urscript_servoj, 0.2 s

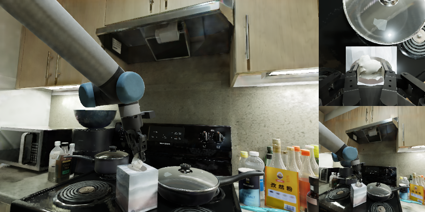R joints -213 -96 128 -136 -93 12, 441 -141 173, 19 -18 -97, -71 -71 0, 39. Camera -132 -323 303, 98 19 10, 18 -98 3
servoj([-3.7141, -1.6824, 2.2320, -2.3802, -1.6253, 0.2069])
rq_move(139)

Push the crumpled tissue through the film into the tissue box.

servoj([-3.7102, -1.6200, 2.3244, -2.5325, -1.6264, 0.2106])
rq_move(255)
